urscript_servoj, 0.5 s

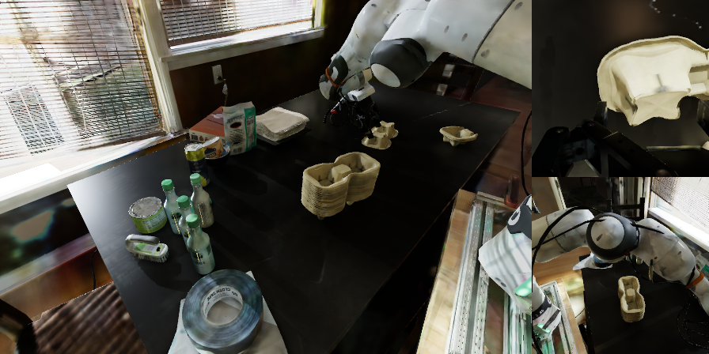R joints -13 75 -46 -68 21 112 134, 432 -525 51, -50 -15 -86, 2 -99 16, 83. Camera 199 506 540, 50 -64 -58, -80 -59 -4
servoj([-0.2258, 1.3084, -0.7992, -1.1875, 0.3657, 1.9597, 2.3381])
rq_move(14)

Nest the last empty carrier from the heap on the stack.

servoj([-0.2469, 1.3511, -0.7911, -1.1796, 0.3738, 2.0187, 2.3346])
rq_move(15)
